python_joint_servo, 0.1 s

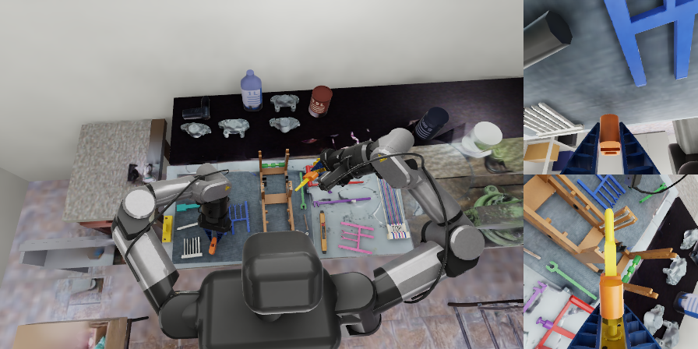R joints -72 -89 39 -104 59 -78 -4, 390 -184 252, 17 53 -83, 68 55 49, 18. L joints -102 55 -105 -101 -57 -81 -129, 230 183 37, -49 14 -86, -28 -96 0, 18. Camera 21 -1 1133, 39 -1 -92, -6 -100 -2
right.servo_j([-1.262, -1.556, 0.674, -1.807, 1.026, -1.363, -0.070])
right.gripper.move(0.018)
left.servo_j([-1.788, 0.961, -1.838, -1.757, -0.988, -1.408, -2.244])
left.gripper.move(0.018)

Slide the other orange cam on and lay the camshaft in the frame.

right.gripper.move(0.000)
left.servo_j([-1.843, 1.011, -1.761, -1.775, -0.918, -1.401, -2.245])
left.gripper.move(0.000)
